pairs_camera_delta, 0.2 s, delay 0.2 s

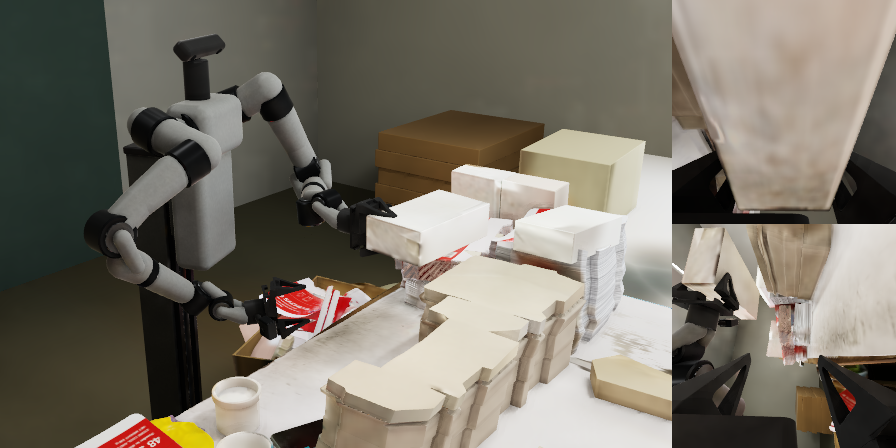R -77 188 1796, 98 -14 12, 9 93 37, 86. L 120 19 1664, 75 22 -62, -1 -94 -34, 77. Camera 881, 0 -94 -34

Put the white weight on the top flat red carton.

R: position x=+0 y=+0 z=+0 rotation rx=+0.0 ry=+0.0 rz=+0.0 grip=+1 | L: position x=+8 y=-10 z=+67 rotation rx=+1.2 ry=-4.9 rz=-4.0 grip=-41
